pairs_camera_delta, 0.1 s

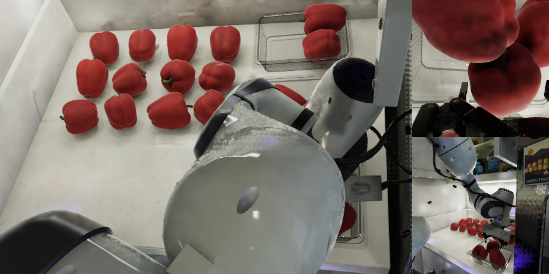R 173 68 866, -3 40 92, -100 4 -5, 87. Camera 848, -21 -56 -80

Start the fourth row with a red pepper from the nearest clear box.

position x=+4 y=+11 z=+19 rotation rx=+0.5 ry=+0.8 rz=+0.0
